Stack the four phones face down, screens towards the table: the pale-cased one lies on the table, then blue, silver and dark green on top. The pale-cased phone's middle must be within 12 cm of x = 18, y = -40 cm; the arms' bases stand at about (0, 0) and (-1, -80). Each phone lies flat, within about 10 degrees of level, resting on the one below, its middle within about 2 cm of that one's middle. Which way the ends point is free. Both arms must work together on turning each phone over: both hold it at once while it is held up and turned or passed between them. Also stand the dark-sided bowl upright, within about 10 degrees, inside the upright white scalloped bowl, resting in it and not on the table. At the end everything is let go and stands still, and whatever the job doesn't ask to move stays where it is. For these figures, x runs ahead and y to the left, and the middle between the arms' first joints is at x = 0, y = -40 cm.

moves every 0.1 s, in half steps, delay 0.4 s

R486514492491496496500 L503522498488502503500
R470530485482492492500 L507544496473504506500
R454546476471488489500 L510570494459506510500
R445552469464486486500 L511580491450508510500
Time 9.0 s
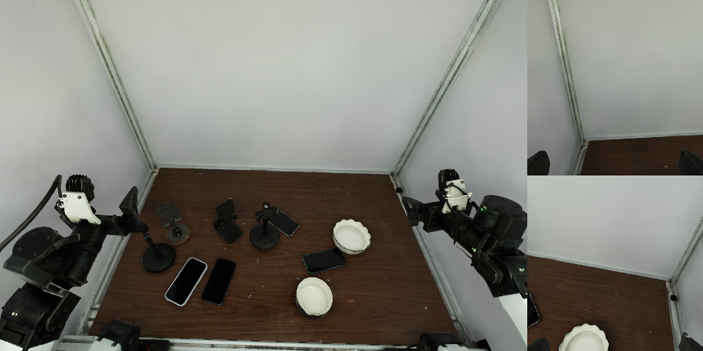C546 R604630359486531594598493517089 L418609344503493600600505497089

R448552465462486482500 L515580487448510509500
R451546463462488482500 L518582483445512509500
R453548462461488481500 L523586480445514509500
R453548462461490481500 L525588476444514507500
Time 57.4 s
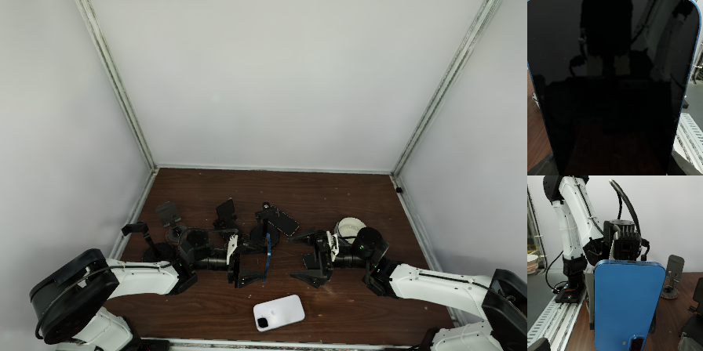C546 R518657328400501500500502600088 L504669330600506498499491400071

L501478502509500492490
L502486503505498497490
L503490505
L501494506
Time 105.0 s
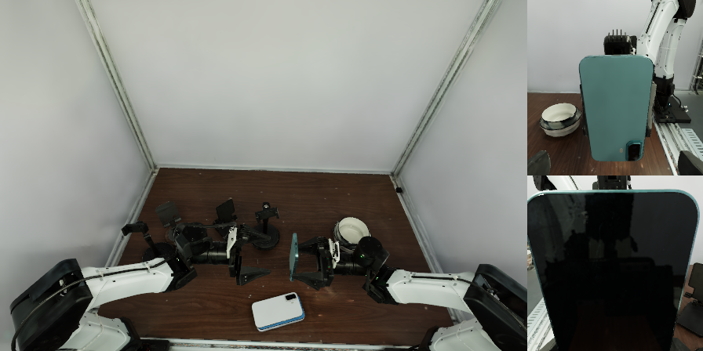C546 R521664328400501504504502600071 L506656329600501499499499400088

R500506500
R500506500
R500506500
R500506500
R500506500
R500504500
R500504500
R498504501
R498504501
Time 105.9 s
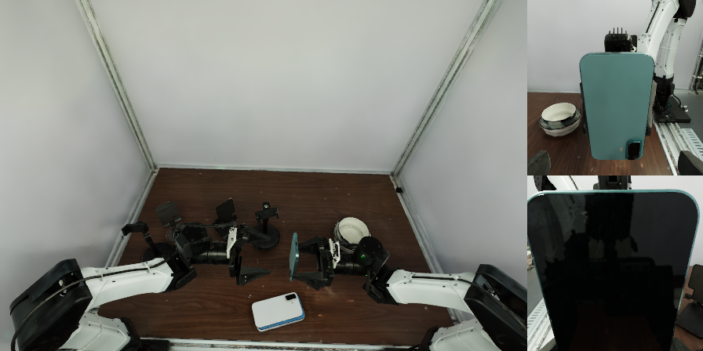C546 R521664328400501504504502600071 L506656329600501499499499400088

R476504502500500500490
R454504504499500503490
R454502504
R447486512504500507490
R453464518510502513490
R451456519511502515490
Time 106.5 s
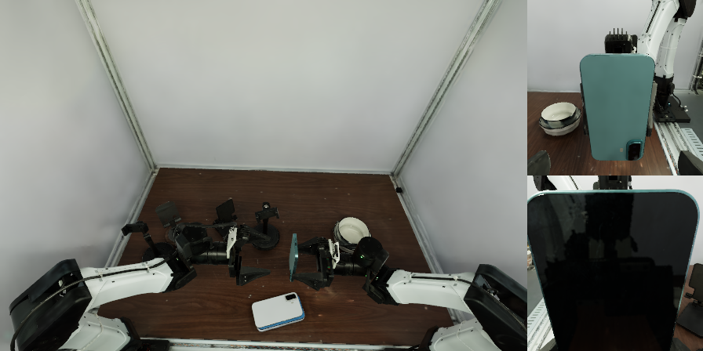C546 R519667327400503503503503600071 L506656329600501499499498400088

R461460516511502515490
R466464513507502512490
R469464513507502512490
R469462513507502512490
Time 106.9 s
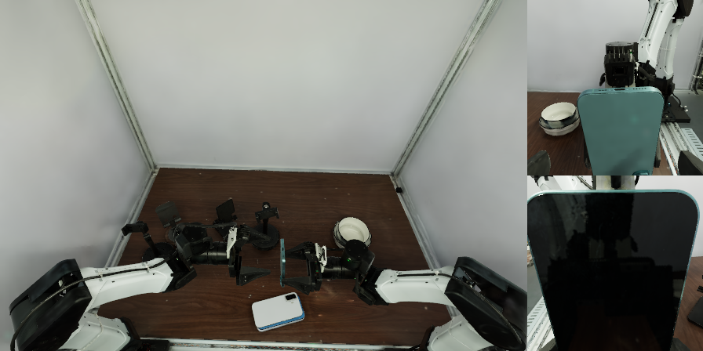C546 R513670327400505502503505600071 L506656329600501499499498400088

R470464512507502512490
R470464512507502512490
R470464512507500512490
R475464512507500512490
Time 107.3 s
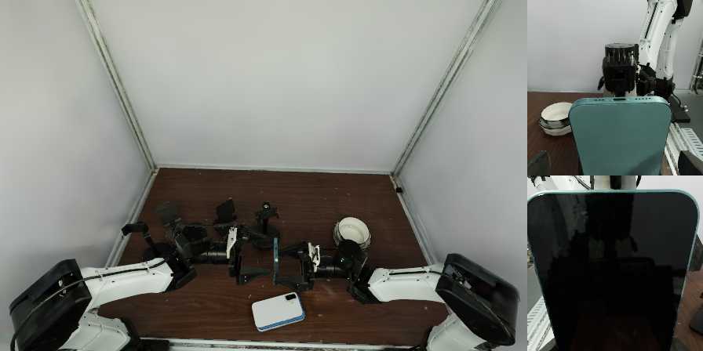C546 R509670327400504503503504600071 L506656329600501499499498400088

R481464511507500512490
R485464511506500510490
R487464510506500510490
R487464510507500512490
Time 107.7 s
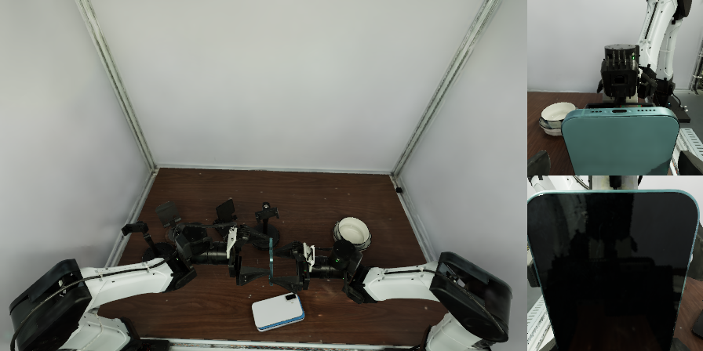C546 R506670327400504503503504600071 L506656329600501499499498400088

R489466509506500510490
R491470508506500510490
R495478503504500507490
R497488502
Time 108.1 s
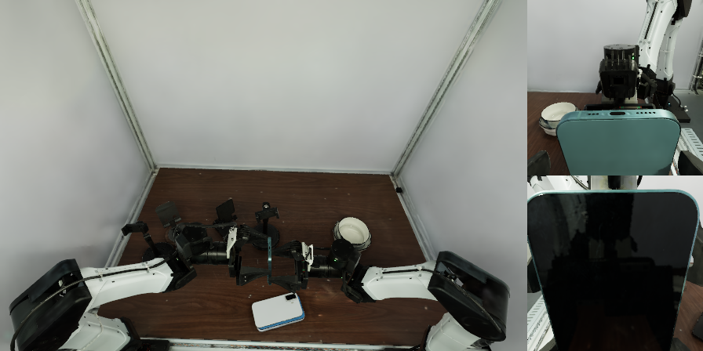C546 R505670328400504503503504600071 L506656329600501499499498400088

hold
hold
hold
hold
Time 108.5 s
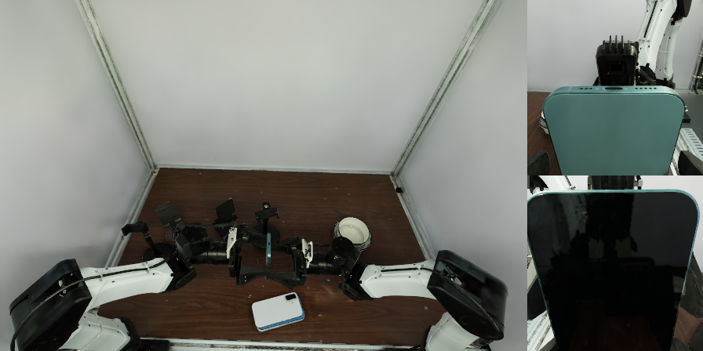C546 R504665329400499503503501600071 L506656329600501499499498400088

L500500500500500500469
L500500500500500500469
L500500500500500500479
L500500500500500500487
L500500500500500500487
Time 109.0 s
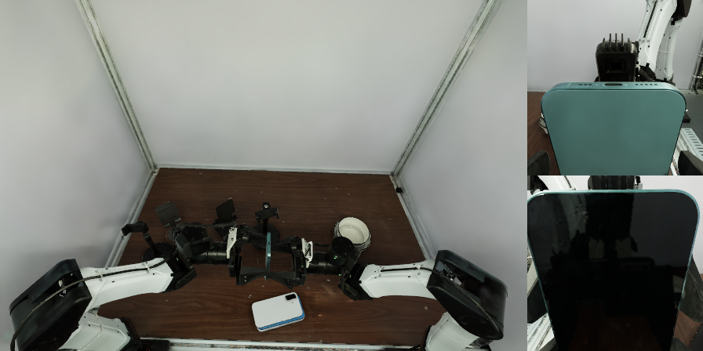C546 R504665329400499503503501600071 L506656329600501499499498400078

L500500500500500500487
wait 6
R500502500500500500519
R502502499500500500519
R502502499500500500517
R502510499 L503494501
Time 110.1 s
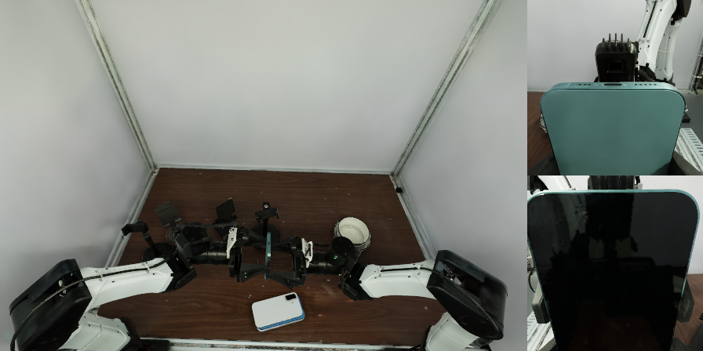C546 R504665329400499503503501600071 L506656329600501499499498400070

R502512499 L503490501
R502512499 L503490501
R508512498 L503490501
R515512498 L503490501
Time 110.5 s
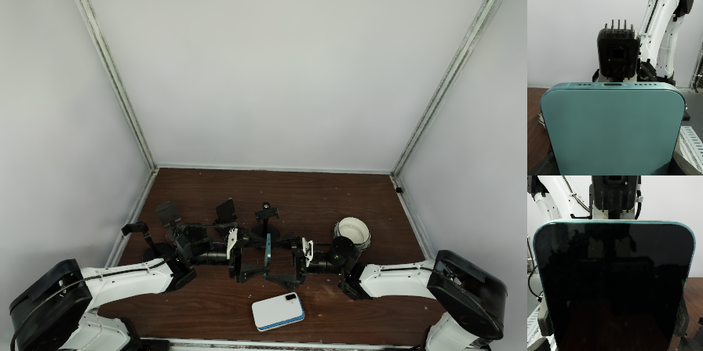C546 R503664329400497503503500600088 L505657329600503500500497400070

R524512498 L501490502
R533512497 L501490502
R545510495 L505502497502500511490
R554502497 L509512492500498523490
R559496498 L512524489497496539490
R558496497 L513524483496494546490
R558498492 L515530478496494553490
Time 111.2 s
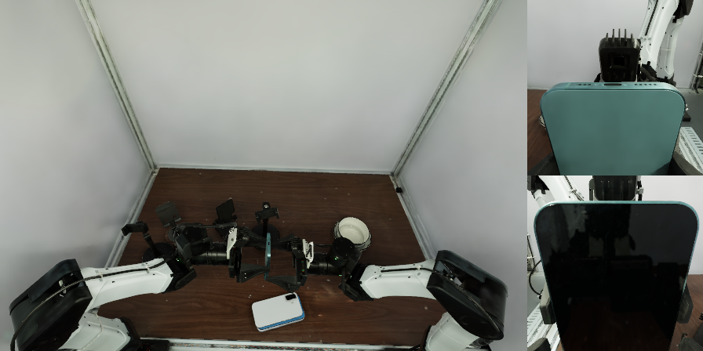C546 R505666329400498503503501600088 L505657329600502500500498400070

R558500492 L510544478494494559490
R557500490 L507556480492492562490
R557500490 L501560478491492565490
R557500490498496497500 L501564478491494565490
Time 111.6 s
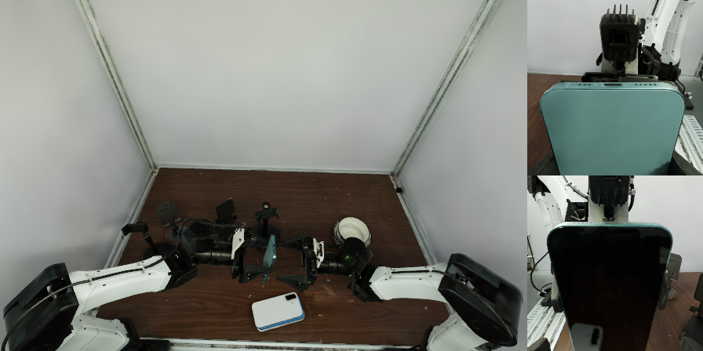C546 R512665329400498505505501600088 L508659328598519503503497400070

R555500491497496495500 L501568478490494568490
R555498491494494494500 L499570478490494568490
R552506491493494492500 L495566475490494568490
R551512489490494490500 L492560474491494565490
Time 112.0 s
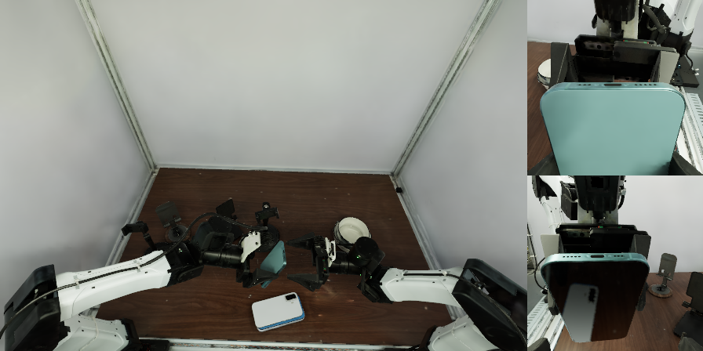C546 R519663329400497505505499600088 L511663326590543505508495400070

R551516489489494488500 L490556474491492565490
R550516490489494488500 L487556473491492565490
R550516490489494488500 L484554472489492566490
R550520490487494489500 L481554472489490566490
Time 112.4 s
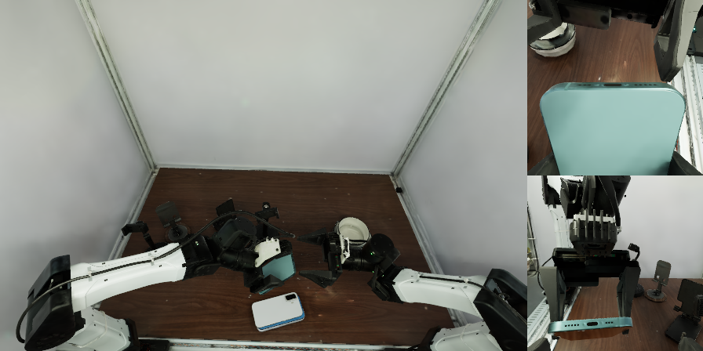C546 R526658330400495505505497600088 L514671324575566506513495401070

R550522490486494487500 L479552471488490567490
R550520490486494487500 L475552468488490567490
R549520488486494487500 L472550468488490567490
R549518488487494489500 L467552466487488570490
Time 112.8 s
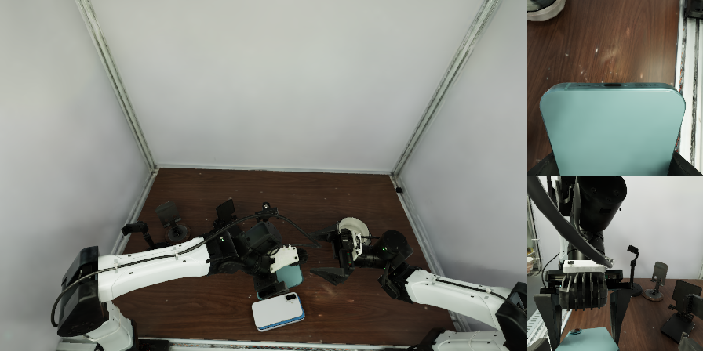C546 R532654330400495504504496600088 L516676322557582506516497401070

R547518489487494489500 L464552465488488571490
R538520490488494491500 L458552467489490562490
R529522490488494491500 L450550469490492552490
R522522490489494493500 L443540473492494542490
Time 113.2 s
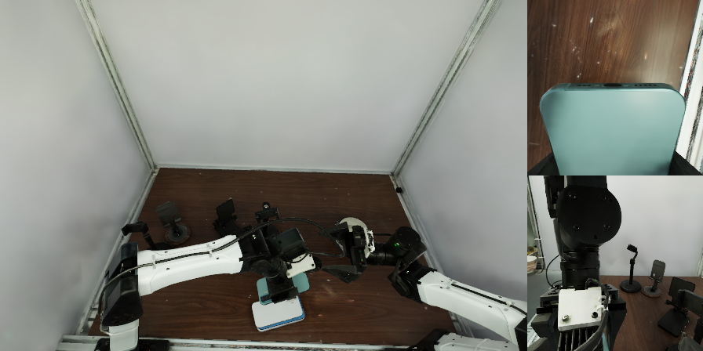C546 R539651330400497504504497600088 L520683320532595505520498402070

R518522492489494493500 L451526480493496532490
R517520493492496493500 L464518481496498525490
R515518494492496493500 L468518481495498524490
R515516494493498495500 L469518478495498524490
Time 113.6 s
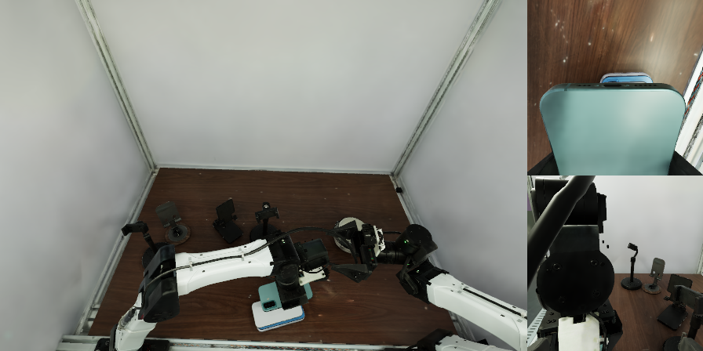C546 R544651330400498503503499600088 L520691318513599503524499403070

R516514495493498495500 L469520478494498522490
R514512496494498497500 L469518478494500522490
R512514497493498495500 L467510479496500521490
R510514497493498495500 L468508481495500519490
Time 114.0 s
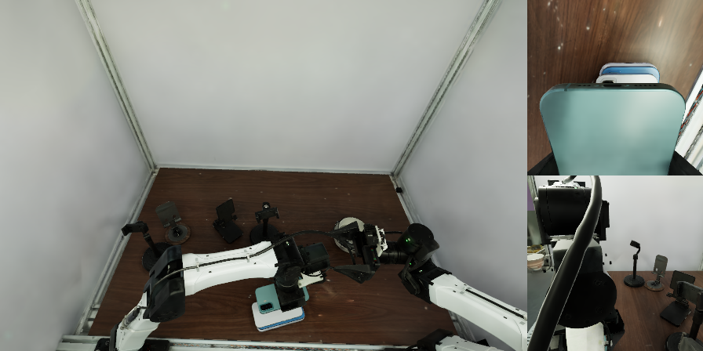C546 R545651329400499502502500600088 L520694318509600503525500403070

R508514498494498497500 L468502481497500518490
R508512498495498496500 L468500481496500516490
R508512498 L468500481496500516490
R506512499 L468500481496500516490
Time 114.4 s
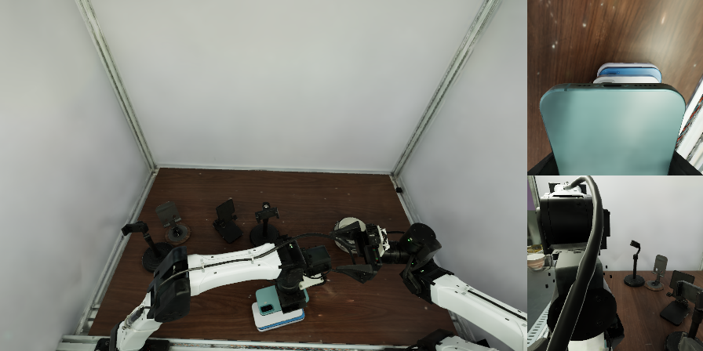C546 R546651329400500502502500600088 L520696317507600502526500403070

R503508498 L469500483496500516490
R501506497 L473500485496500514490
R501504497 L476502491497500511490
L482502497498500508490
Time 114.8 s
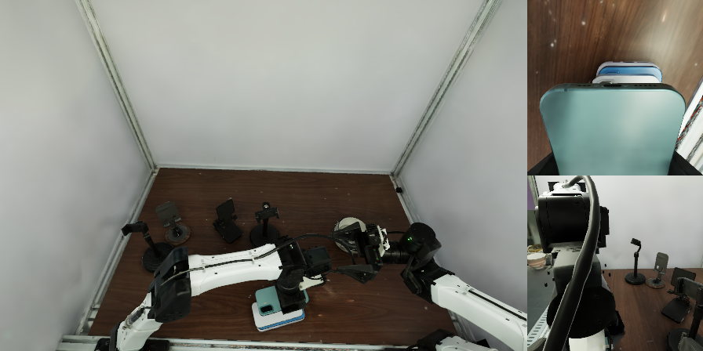C546 R546652329400501501501502600088 L519696317506600502526501403070

L487502498499500505490
L493502500
hold
hold
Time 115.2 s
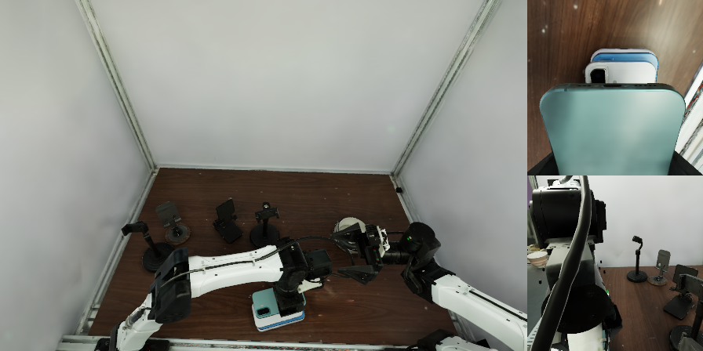C546 R547652329400501500500502600088 L517696315501600501525500403070

hold
hold
hold
hold
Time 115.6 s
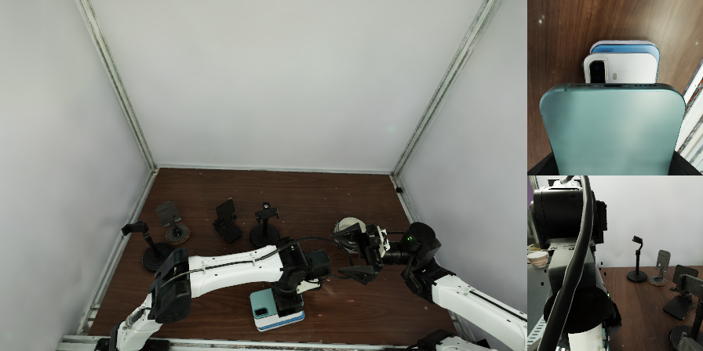C546 R547652329400501500500502600088 L516696315499600500525500403070

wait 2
L501526502
L500550500
L500574500
L501580502
L509562504
L512546505
L512530505
L509522504
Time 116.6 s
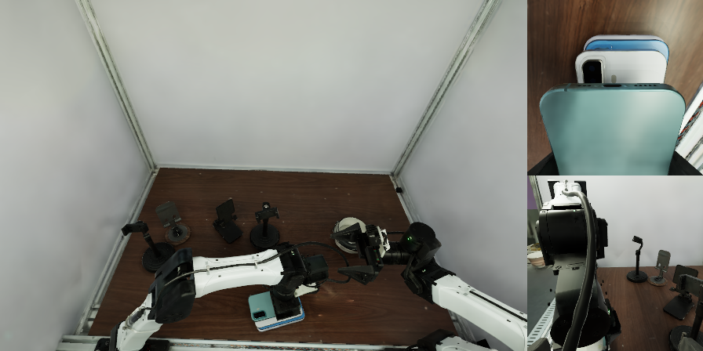C546 R547652329400501500500502600088 L514704314497600500525500403070

L504516502
L498514501
L496512500
L496510500
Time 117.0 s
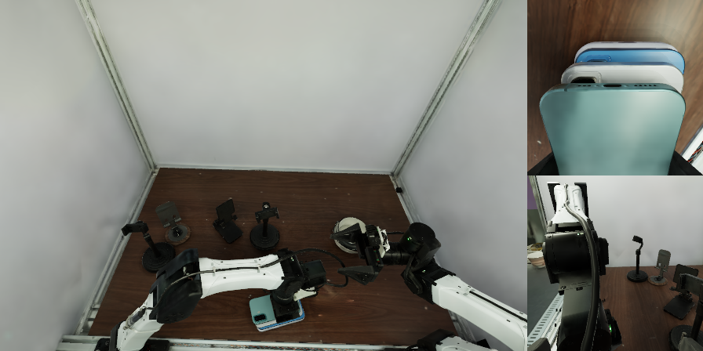C546 R547653329400501500500502600088 L516709314499600500525500403070

L496510500
L496510500
L496508500499500503519
L498504501498500501519
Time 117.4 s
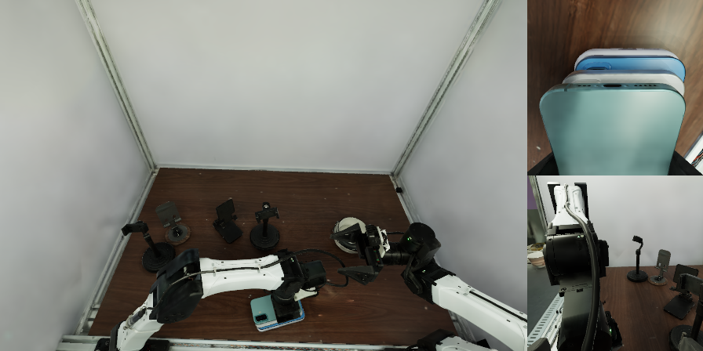C546 R547653329400501500500502600088 L516710315500600501525500403070

L498504501499500503516
L498504501
L499504498
hold
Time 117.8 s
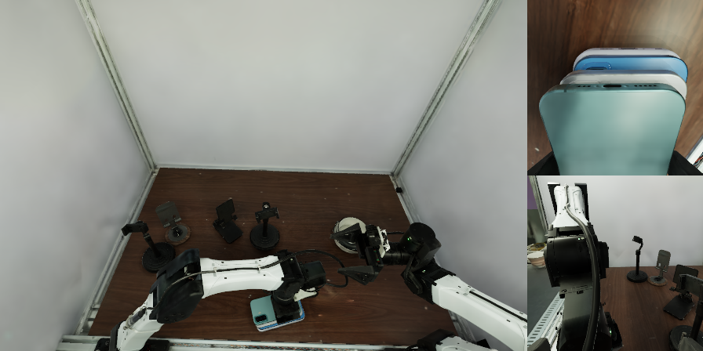C546 R547652329400501500500502600088 L516710315500600500525500403087

L500474500
L500450500501498497500
L503414501
L505386501501500495500
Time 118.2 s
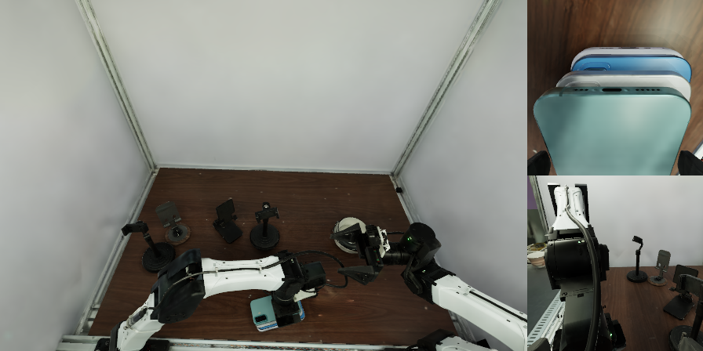C546 R547652329400501500500502600088 L516711315499600500525500403087

L504362502502500492500
L497354499501500495500
L486392496
L483428494
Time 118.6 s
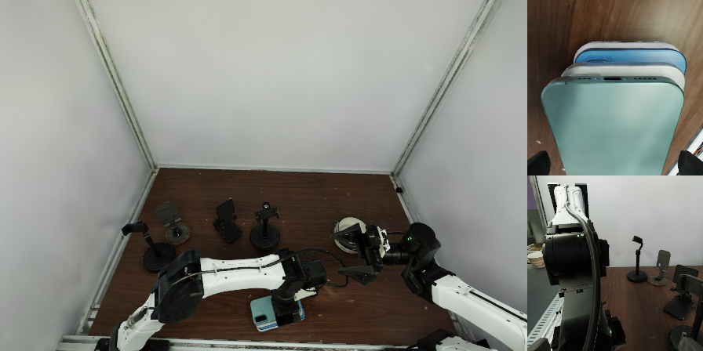C546 R547652329400501500500502600088 L516707315498600500525500403087

L478468494
L484480496
L492480498
L497480499
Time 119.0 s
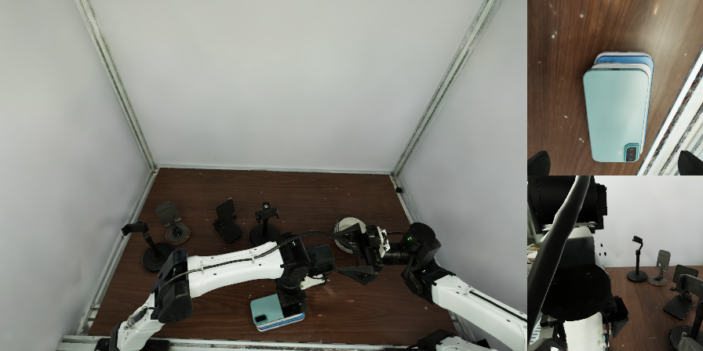C546 R547652329400501500500502600088 L518691316502600501525501403087

L500480500
L503480501501500495500
L503480501503500494500
L504482500503500494500
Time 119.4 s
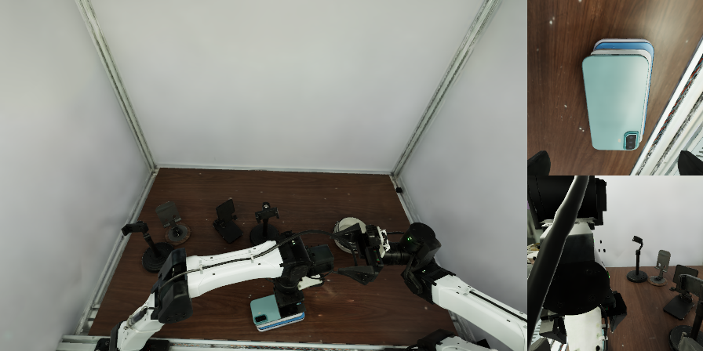C546 R547652329400501500500502600088 L516690315499600500525500403087

L503484501501500495500
L503492501
hold
L503504501
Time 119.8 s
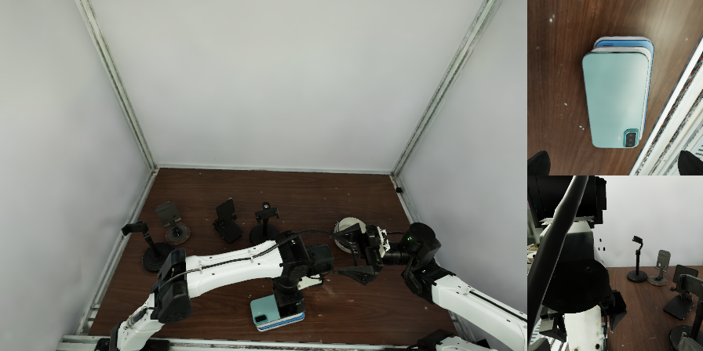C546 R547652329400501500500502600088 L516689315499600500525501403087

L503504501
L503504501
L503504501
L503504501
